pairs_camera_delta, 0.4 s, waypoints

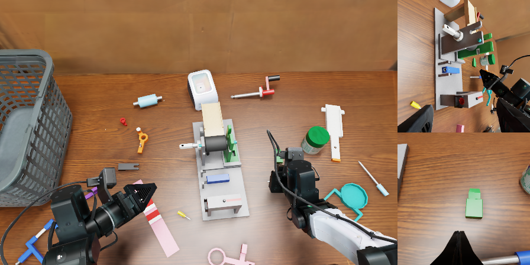R 250 110 856, -3 -34 94, 100 2 4, 0. L -129 147 678, 64 -35 69, 53 -45 -72, 60. Camera 866, -1 -48 -88

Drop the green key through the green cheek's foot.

R: position x=+15 y=+6 z=+4 rotation rx=-0.5 ry=+4.1 rz=+1.3 | L: position x=+0 y=+0 z=+0 rotation rx=+0.0 ry=+0.1 rz=+0.0 grip=-1
